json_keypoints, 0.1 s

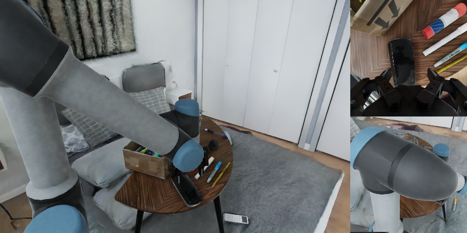R 424 -51 58, 0 0 -100, 83 -56 0, 82. Camera -48 -365 599, 71 55 -45, 59 -81 -6
{"arm": {"points": [423.8, -50.2, 178.1, 381.9, -22.1, 57.9, 465.9, -79.4, 58.3]}}

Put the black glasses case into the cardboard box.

{"arm": {"points": [404.6, -44.8, 173.8, 359.7, -19.7, 54.0, 448.6, -69.6, 53.6]}}
